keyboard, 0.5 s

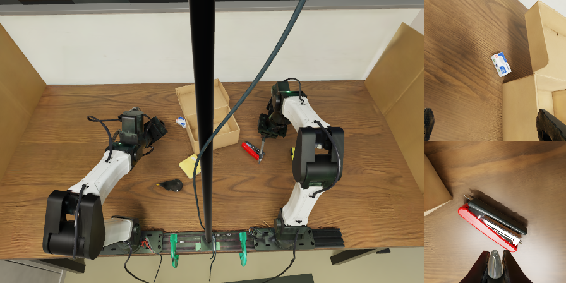R 205 795 557, -18 97 16, 96 21 -18, 10. L -207 744 547, 13 60 79, 81 -53 26, 77. Camera 907, 1 83 55, 100 -1 0

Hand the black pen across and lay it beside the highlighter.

R> d43 f42 s6 k11 q7 l6 x5 L> d12 f18 w52 i12 e15 j7
